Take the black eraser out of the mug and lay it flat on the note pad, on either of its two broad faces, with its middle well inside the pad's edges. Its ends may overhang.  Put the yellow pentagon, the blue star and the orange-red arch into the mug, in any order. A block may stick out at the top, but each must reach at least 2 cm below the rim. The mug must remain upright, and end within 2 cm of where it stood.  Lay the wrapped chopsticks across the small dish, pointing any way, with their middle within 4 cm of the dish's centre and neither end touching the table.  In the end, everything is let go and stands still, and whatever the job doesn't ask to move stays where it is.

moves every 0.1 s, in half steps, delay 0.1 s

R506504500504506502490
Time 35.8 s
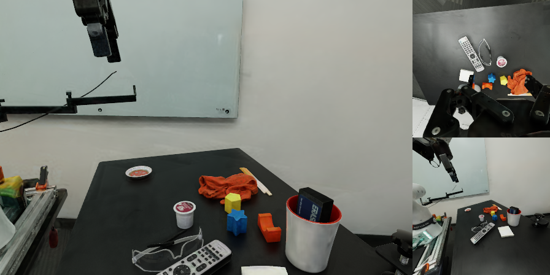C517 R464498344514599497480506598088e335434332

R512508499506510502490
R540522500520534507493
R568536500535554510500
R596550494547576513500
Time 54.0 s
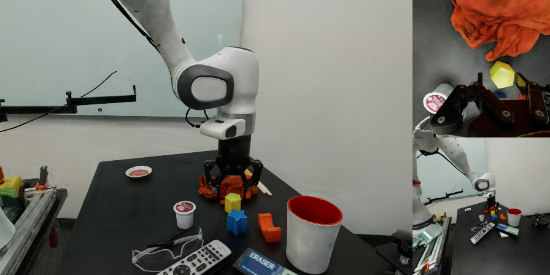C517 R517578378497600501600503502061e434433359

R510502501498506494500
R510502499498506494500
R508502500498506494460
R504502500498504496460
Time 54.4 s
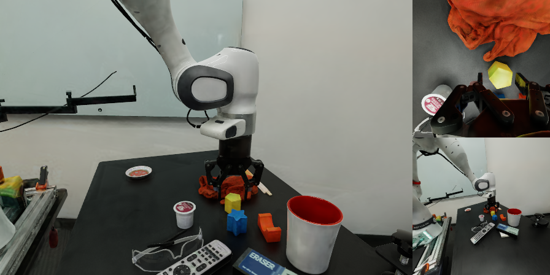C517 R518578378499600501600501500059e434433359

R500502500498502498460
R498500498500500500460
R498500498500498500461
R498500496500498500461
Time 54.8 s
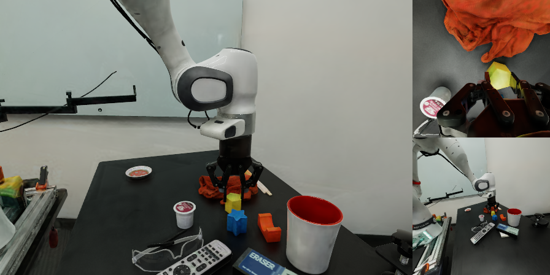C517 R519578378500600500600500498039e434434360

R498500496500498500461
R498500496
R498500496
R498500496
R498500498
R498492498
R498486498
R498452498
R498418498
R501376490
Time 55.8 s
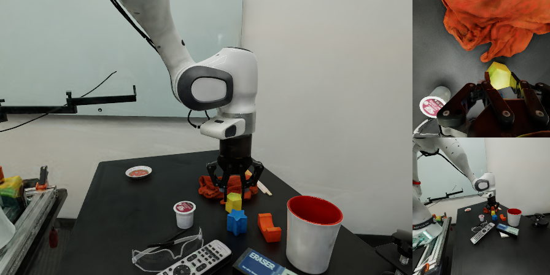C517 R519577378501600500600499498039e433433360

R501348484
R520334459
R538334436
R563356406
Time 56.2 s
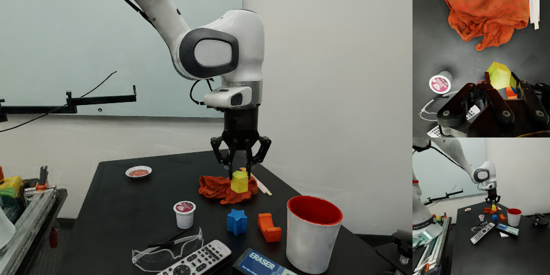C517 R522559374502600500600498499039e426427355

R581378383
R595420370
R602454368
R601498382500498506490
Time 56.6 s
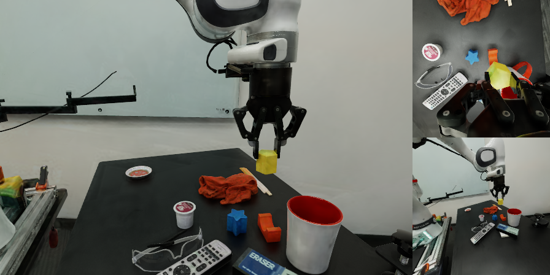C517 R534541356503600500600497498039e424425350

R600530398500498506490
R578544435502498508490
R558546467502498508490
R536528494504496506490
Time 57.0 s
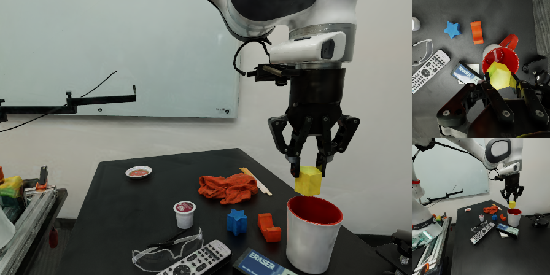C517 R545544339503600498600497497039e433430348

R523508509504496506490
R515494515504498504490
R511488513506498504490
R507488514506498504490
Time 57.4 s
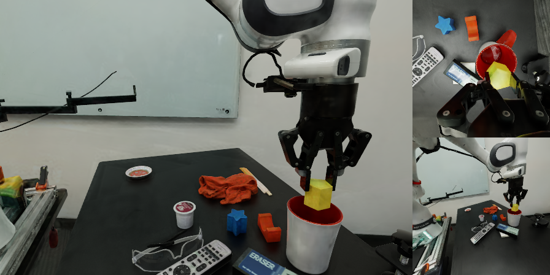C517 R548547337502600497600498498039e437434348

R505490514506498504490
R505492510
R502496506
R502500504
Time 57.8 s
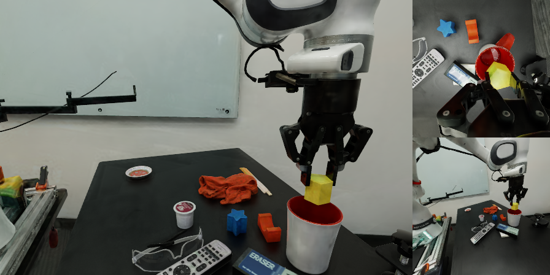C517 R549546338501600499600499499038e438434348

hold
hold
hold
hold
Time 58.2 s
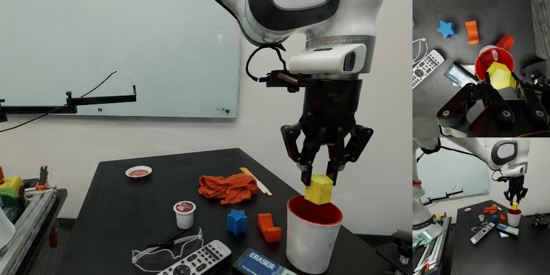C517 R549546339500600500600500499038e438435348

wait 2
R498518500
R500536500
R502560498
R504578496
R506584494
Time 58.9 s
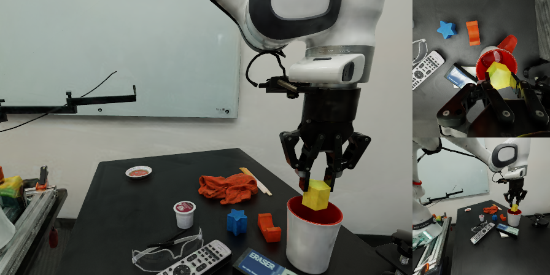C517 R549550339499600500600501499038e440436348

R506586496
R504574496
R504564498
R504546498
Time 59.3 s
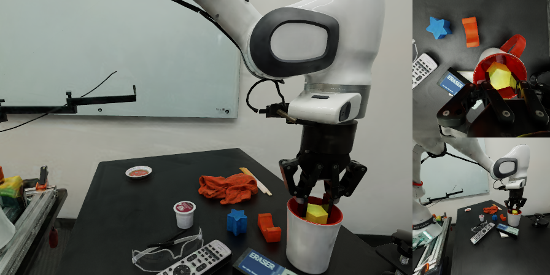C517 R549562338498600500600502499038e445441349

R502534500
R502520500
R502512500
R502506498
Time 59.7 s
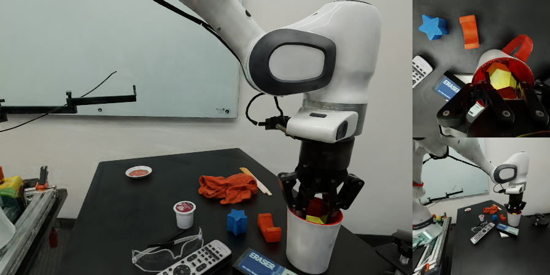C517 R549568339498600500600502499038e447443349

R502504498
hold
hold
R500502500500500496514
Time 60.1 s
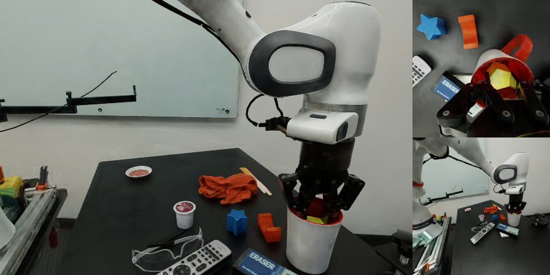C517 R550568338499600500600501499038e447443349

R496502500500500498505
R494502500500500500505
R494502500
R496502500
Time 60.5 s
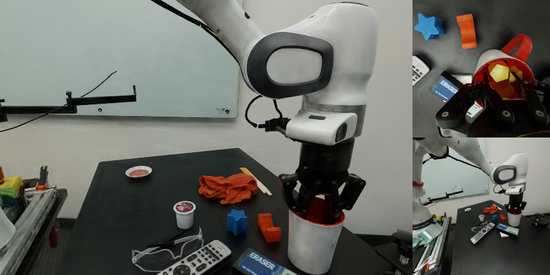C517 R550568338500600500600500499043e447443349

R496500500
R496500500
R496500500
R496500500
R496500500
R496500500
R496494500
R496490500
R496472500
R498454500
R496434504
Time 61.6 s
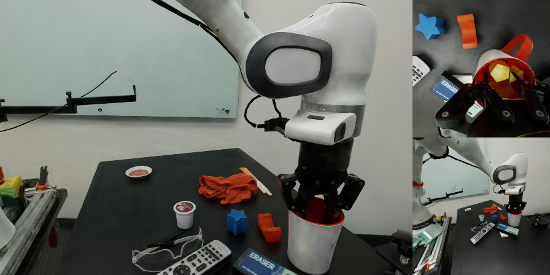C517 R550568338500600500600500499043e446442349

R494418506
R476400531498494502500
R455390557496488502500
R431410588496482502495
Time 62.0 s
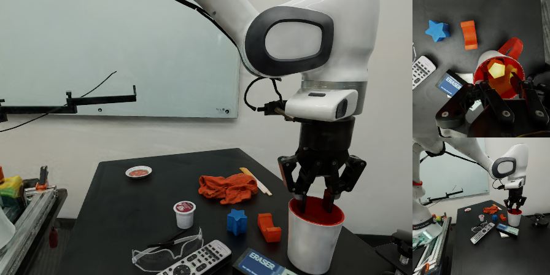C517 R549558341501600502600499500043e442438349

R414434607494480502495
R421476589494484502500
R437508560494490502500
R467556522494498500500
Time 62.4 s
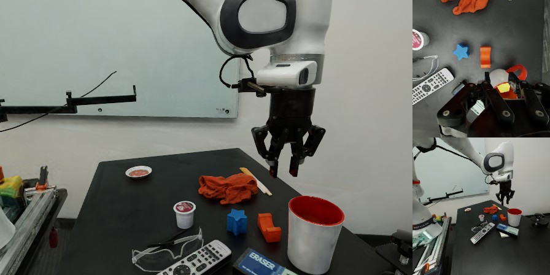C517 R539550357500600503599500512038e433431351

R492596496494502498500
R505620488494504498500
R515632489494504498500
R522604495
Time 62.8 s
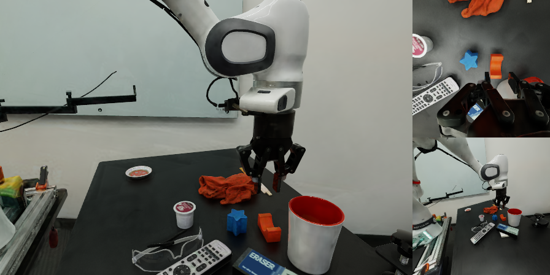C517 R533563359499600501599501513038e434432353

R526570498
R528532500
R530504500
R530492500
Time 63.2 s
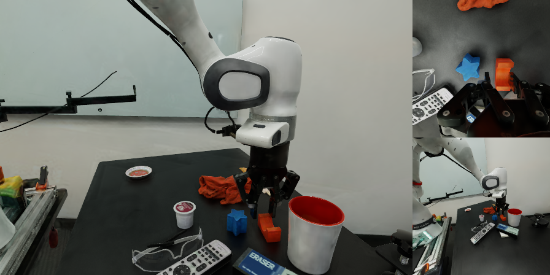C517 R532576358498600499599502513038e440437355

R530490500
R528492500
R528492500
R524496501
